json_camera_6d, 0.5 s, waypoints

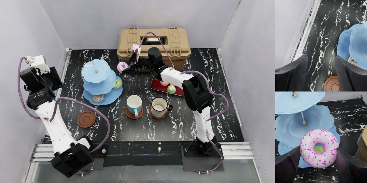R -73 -143 960, -98 -7 17, 15 -85 50, 61. L -409 -52 812, -26 -47 84, 95 -28 13, 49. Camera 947, -3 -51 -86
{"right": {"position": [-0.073, -0.143, 0.960], "rotation": [-0.111, -0.515, -0.850, 0.151, -0.854, 0.498], "gripper": 0.061}, "left": {"position": [-0.409, -0.052, 0.812], "rotation": [-0.178, -0.834, -0.523, 0.949, -0.285, 0.132], "gripper": 0.049}}

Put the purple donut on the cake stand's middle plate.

{"right": {"position": [-0.130, -0.133, 0.972], "rotation": [-0.079, -0.529, -0.845, 0.069, -0.848, 0.525], "gripper": 0.053}, "left": {"position": [-0.409, -0.052, 0.812], "rotation": [-0.177, -0.833, -0.524, 0.950, -0.285, 0.131], "gripper": 0.050}}
